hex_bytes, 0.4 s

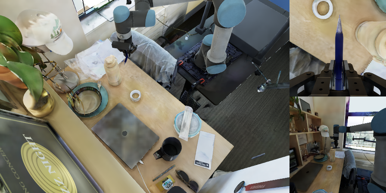R -105 909 745, 2 100 0, -98 1 21, 11. Camera 1208, 0 89 46, 100 0 0

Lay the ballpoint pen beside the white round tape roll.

AE1490AAE7FC80BA2AFFE
